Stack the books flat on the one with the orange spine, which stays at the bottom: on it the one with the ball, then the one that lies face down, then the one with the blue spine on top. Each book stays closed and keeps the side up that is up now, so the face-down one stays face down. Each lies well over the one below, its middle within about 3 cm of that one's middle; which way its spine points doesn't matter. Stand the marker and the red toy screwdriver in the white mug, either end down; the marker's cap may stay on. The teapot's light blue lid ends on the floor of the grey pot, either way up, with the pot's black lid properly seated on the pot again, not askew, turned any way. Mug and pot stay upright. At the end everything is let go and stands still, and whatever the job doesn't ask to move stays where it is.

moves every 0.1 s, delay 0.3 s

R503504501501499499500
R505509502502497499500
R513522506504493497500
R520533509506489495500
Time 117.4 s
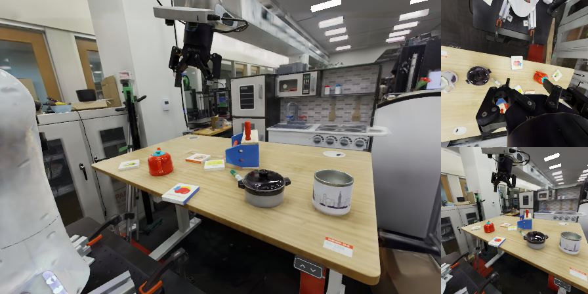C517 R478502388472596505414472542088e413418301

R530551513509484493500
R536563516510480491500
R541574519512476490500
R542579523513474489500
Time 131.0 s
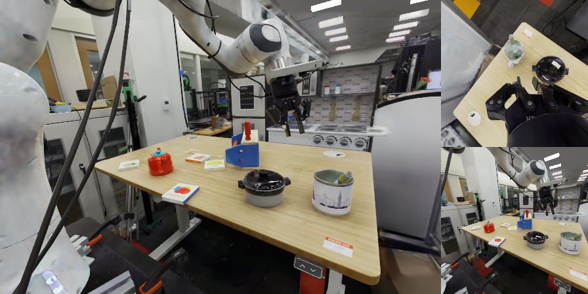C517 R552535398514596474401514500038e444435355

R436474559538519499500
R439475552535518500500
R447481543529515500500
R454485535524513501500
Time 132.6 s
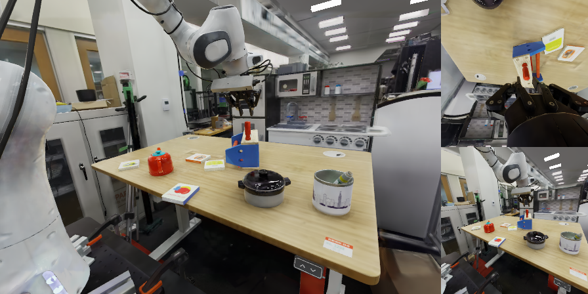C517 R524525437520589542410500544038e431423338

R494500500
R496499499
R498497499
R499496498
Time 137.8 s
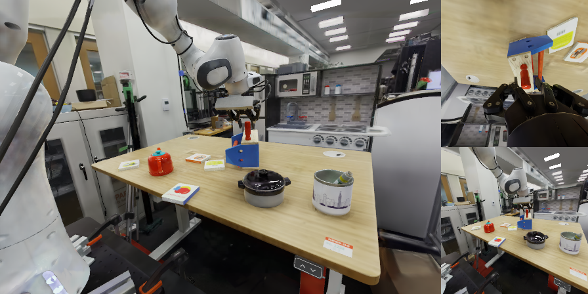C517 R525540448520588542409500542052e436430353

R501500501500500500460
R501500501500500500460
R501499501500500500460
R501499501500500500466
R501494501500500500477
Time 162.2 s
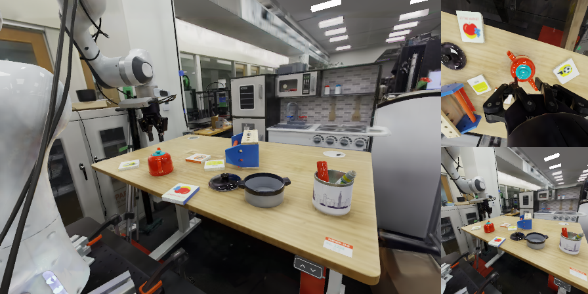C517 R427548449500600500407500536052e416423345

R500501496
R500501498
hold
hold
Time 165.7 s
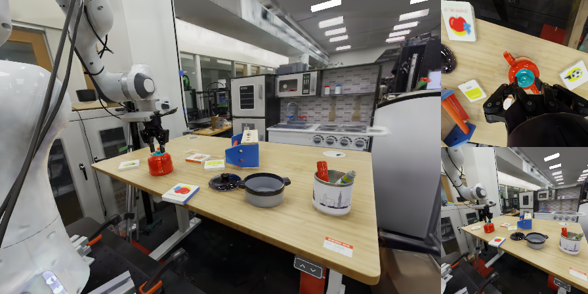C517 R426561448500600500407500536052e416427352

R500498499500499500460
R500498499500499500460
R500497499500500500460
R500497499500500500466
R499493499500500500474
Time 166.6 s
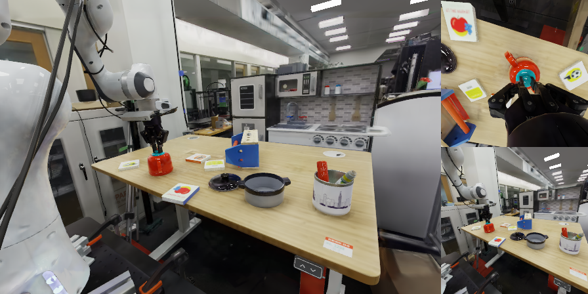C517 R426560448500600499406500535026e416426351

R529475482501501500490
R549486468501502499490
R563496456501503499490
R573502446500503499490
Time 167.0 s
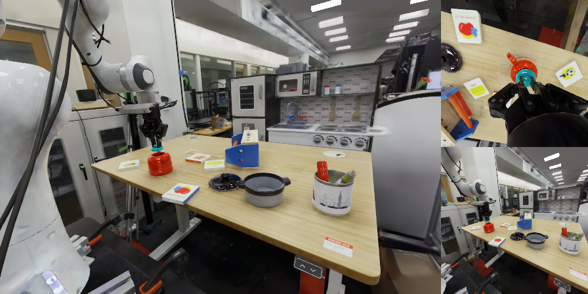C517 R427552447499600499407499535026e417424347

R578503442501503499490
R579502442502503498490
R579501442502503498490
R578501443502503498490
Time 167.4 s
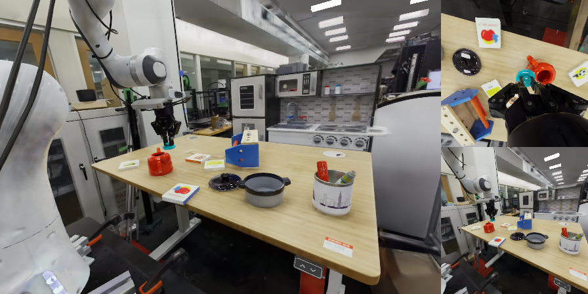C517 R449550434498600498408499539026e421421338

R579500444502502497490
R579501445501502497490
R580501446501502497490
R580501446501502497490
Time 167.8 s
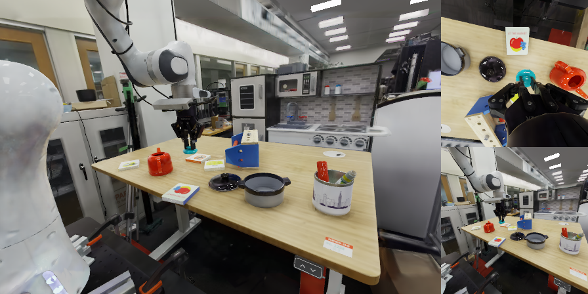C517 R473551417497600499410497543026e425420332

R581501447501503497490
R579502451500503497490
R579503455500503497490
R571507464499503497490
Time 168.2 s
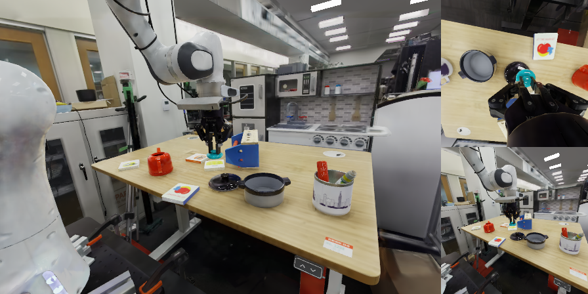C517 R497551399497600500411497545026e429420328

R564511470498502498490
R551516479497502498490
R541519486497501498490
R530520493496501498490
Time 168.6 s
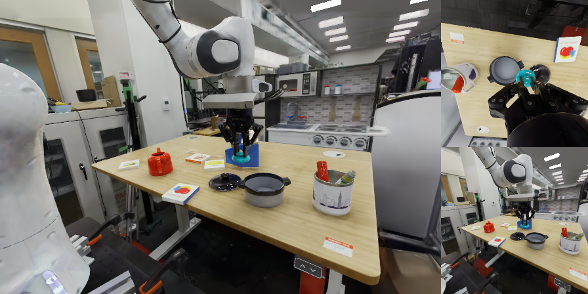C517 R516549385498600503412497548026e432421328

R523519497497500498490
R519516499497500498490
R517513500498500498490
R515510500498500497490
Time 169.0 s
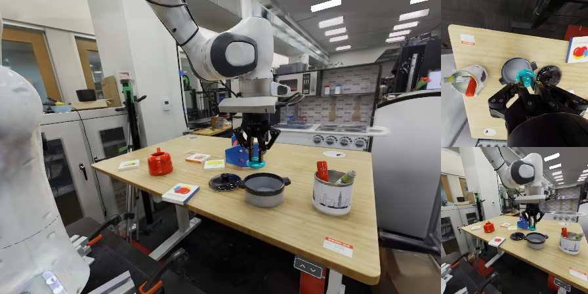C517 R523553381498600502413497549026e436422332

R514508501499500497490
R514507501499500497490
R513507501
R513507500
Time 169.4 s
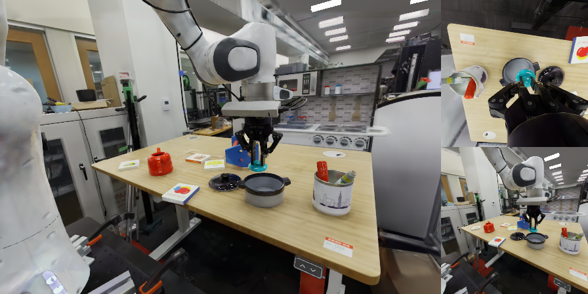C517 R524555381497600501413497548026e437423334

R513507500498500497490
R511506500
R509505500
R506503500
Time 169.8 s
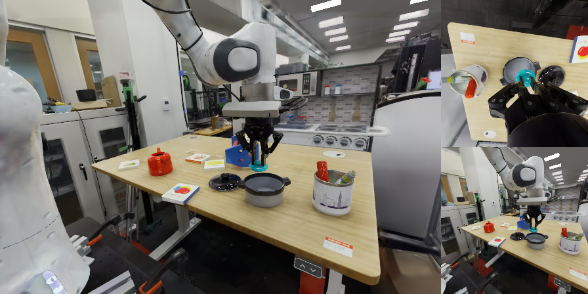C517 R525555381499600501412498548026e438424335

R503501500
hold
R498497500
R497497500
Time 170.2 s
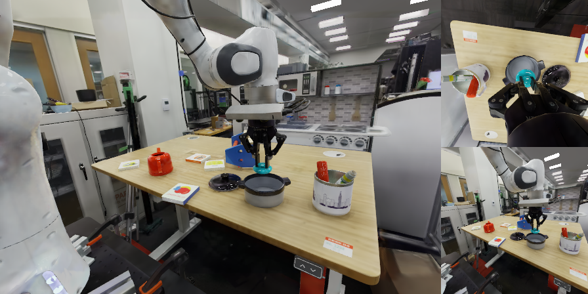C517 R528557381500600499412500548026e439425337

R497497500
R496497500
R496497500
R496498500
R497498499
R497498499
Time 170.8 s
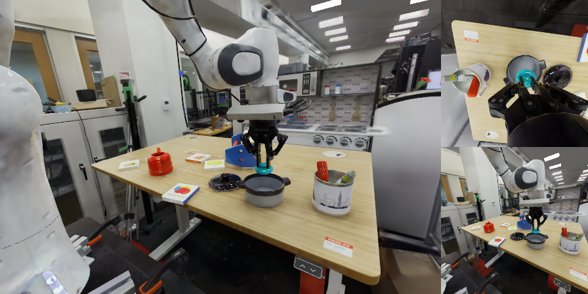C517 R528557381500600499412501548026e439425338

R497498499
R497503499
R497508499
R497523499
R498537500
R500547501
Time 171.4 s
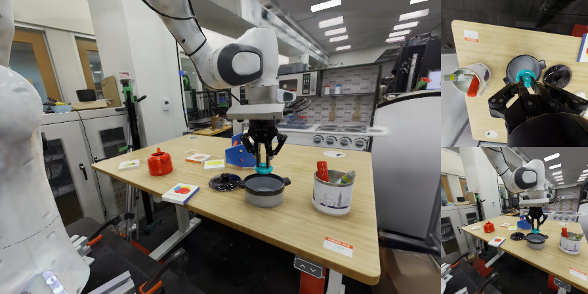C517 R528557381500600499412501548026e439425338

R503554501
R506550500
R507544499
R508533500
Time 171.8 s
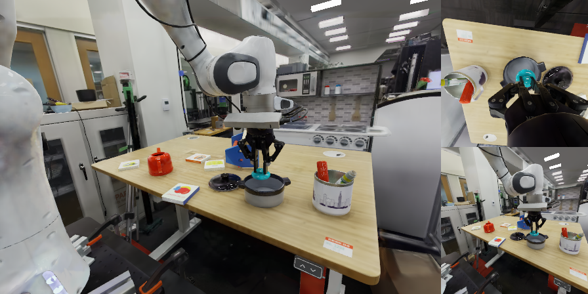C517 R525564381500600501413500548026e441427341

R508525501
R508518502
R508515503
R508513503
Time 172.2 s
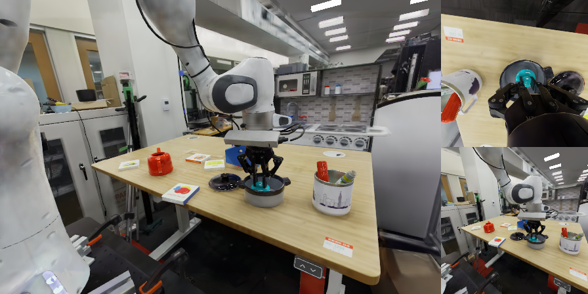C517 R525573380500600499412501548026e444430346

R508512503
R508512502
R508512502
R507512501
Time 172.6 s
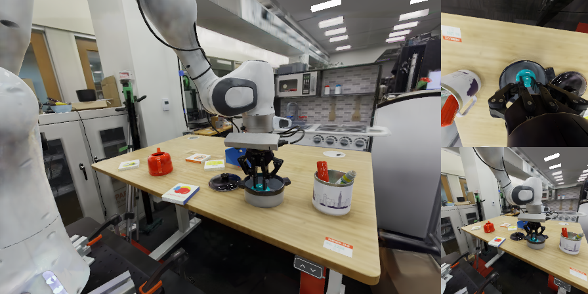C517 R525574381500600499412500548026e445431347

R506509501
R504506501
R501501501
R499498501
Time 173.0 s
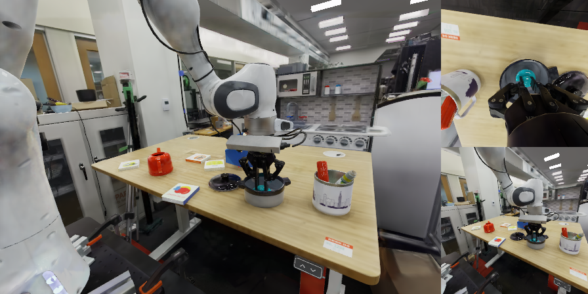C517 R527576381500600500412500548026e446432348

R498496500
R498496500
R497496500
R497496500
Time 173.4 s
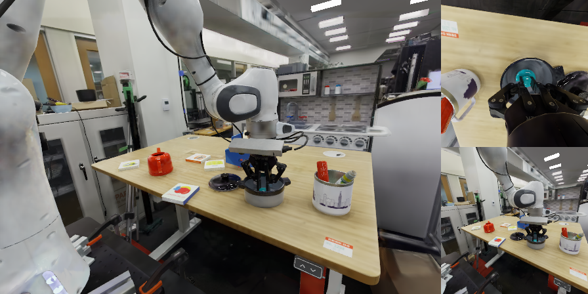C517 R528578381500600499412501548026e447433350

R497496500
R497496499
R497496499
R497496499
R497497499
R497498498
R496500498
R497500498
R498500498
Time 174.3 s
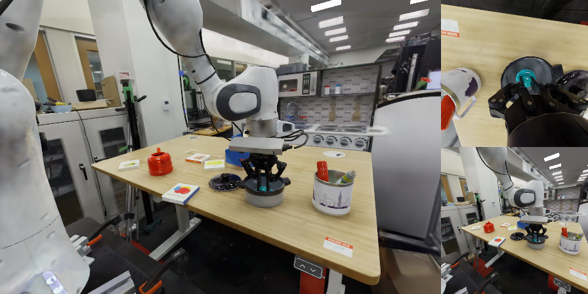C517 R528577382501600500412501548026e447433349

hold
hold
hold
hold
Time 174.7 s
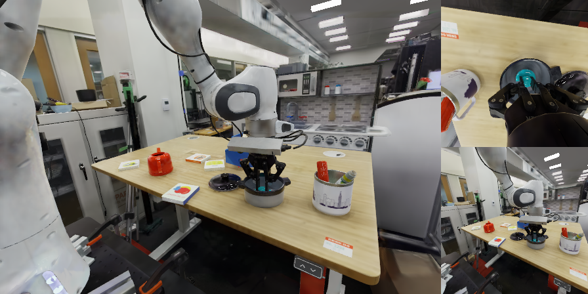C517 R527577381500600500413500548026e447433349

R501500500500500500521
R501500500500500500521
R501500501500500500521
R500500501500500500513
R500494501
